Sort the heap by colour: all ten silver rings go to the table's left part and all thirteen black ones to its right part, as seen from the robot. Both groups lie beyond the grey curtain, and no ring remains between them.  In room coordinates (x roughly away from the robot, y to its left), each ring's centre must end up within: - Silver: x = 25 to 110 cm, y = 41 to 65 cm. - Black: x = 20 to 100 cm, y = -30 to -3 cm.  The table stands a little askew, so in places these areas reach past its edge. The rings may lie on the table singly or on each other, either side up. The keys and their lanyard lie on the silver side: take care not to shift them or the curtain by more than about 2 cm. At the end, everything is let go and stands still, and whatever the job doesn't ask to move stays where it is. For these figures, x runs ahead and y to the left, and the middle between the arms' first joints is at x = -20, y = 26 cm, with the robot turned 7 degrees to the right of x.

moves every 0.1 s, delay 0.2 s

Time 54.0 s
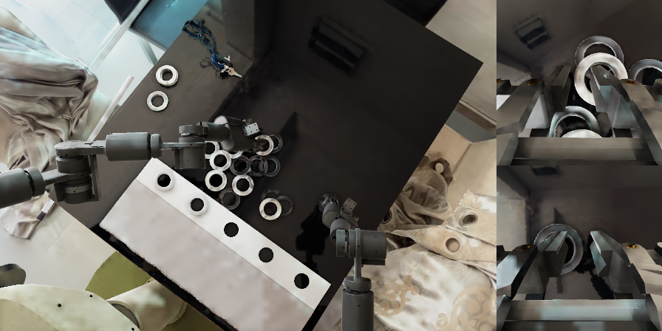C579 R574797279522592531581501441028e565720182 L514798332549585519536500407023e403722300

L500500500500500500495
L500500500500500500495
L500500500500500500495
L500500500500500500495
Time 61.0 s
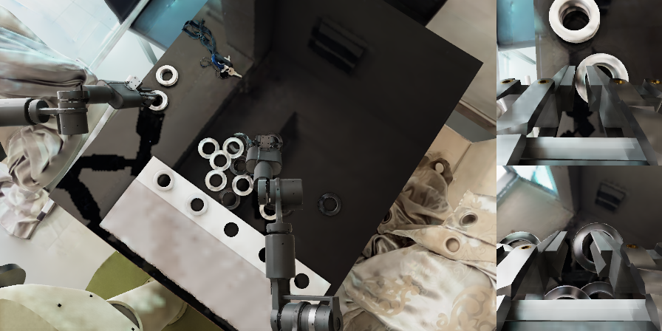C579 R517798331505581558600500492028e526719211 L427796366530588536577499436013e332731322

Le504504498
hold
hold
hold
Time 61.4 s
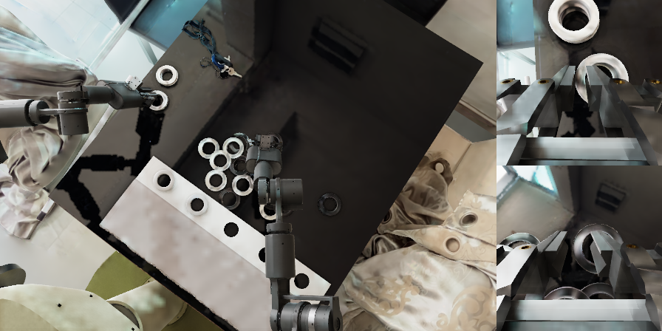C579 R517798331504581558600501491028e526719211 L427796366531588536577499436013e332732322

R500500500500500500495 L500500500500499501518
R500500500500501500495 L500499500500500501518
R500500500500501500495 L500499500500500500514
R500500500500500500495
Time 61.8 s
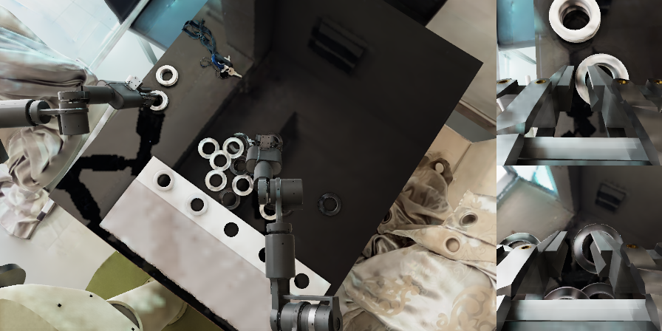C579 R517798331505581559600501491027e526719211 L427796366530588536577500437021e333732322

R499501500500500500495
R500500500500500500495
R500500500500500500495
R499502498499500500495
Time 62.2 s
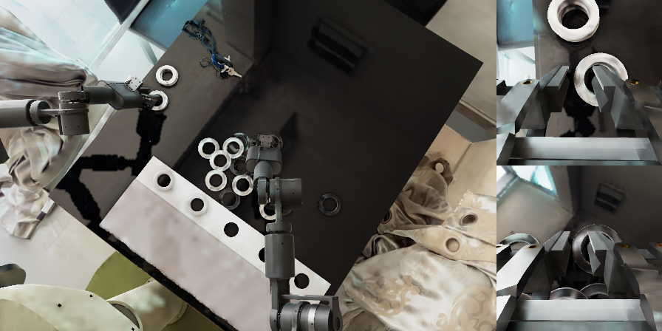C579 R517798331505581559600500491021e526719211 L427796366530588536577500436029e333732322

R500500499499500500495
R500500500500500500495
R499500500500500500495
R500500500500500500495
